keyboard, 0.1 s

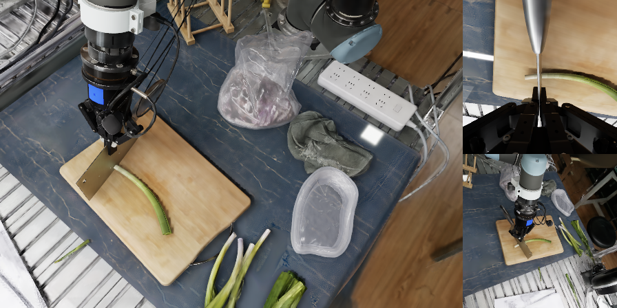R -210 668 389, -16 94 -30, 88 0 -47, 3. Camera 754, 3 87 49, 100 -4 0

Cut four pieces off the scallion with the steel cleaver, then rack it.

> d1 r1 x3
